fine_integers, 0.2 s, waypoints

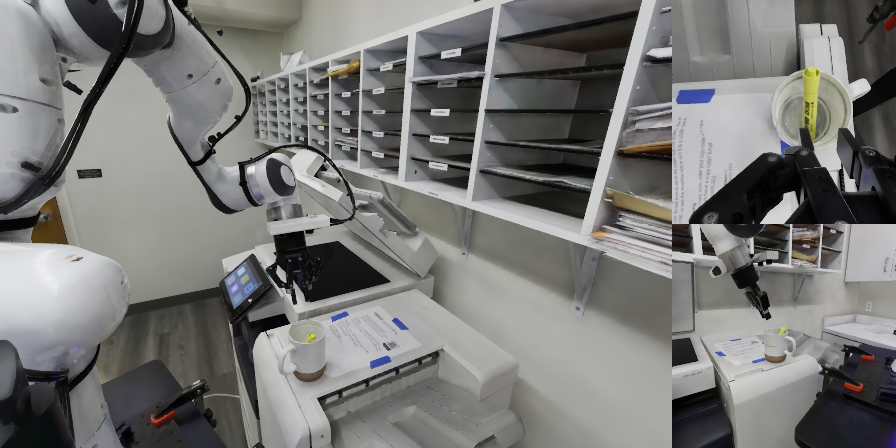R 454 54 179, -19 -45 -87, -91 42 -2, 27. Camera 11 -466 592, 70 64 -32, 68 -74 0
45367,5444,17897,14411,-22803,3971,2671

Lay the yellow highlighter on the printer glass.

45107,4662,17066,14061,-22565,3984,2665
